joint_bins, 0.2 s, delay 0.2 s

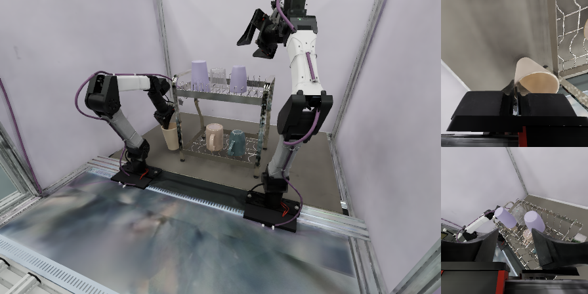R joints 19 71 116 -53 -33 23, 223 -123 525, 59 80 -11, 67 -57 -47, 83. L joints -1 66 56 -60 9 16, 218 285 140, 34 -16 -93, -34 -94 4, 5. Camera -578 -304 584, 81 29 -51, 34 -94 0

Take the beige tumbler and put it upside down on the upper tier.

129 127 127 131 129 147 230 137 130 146 123 136 134 0
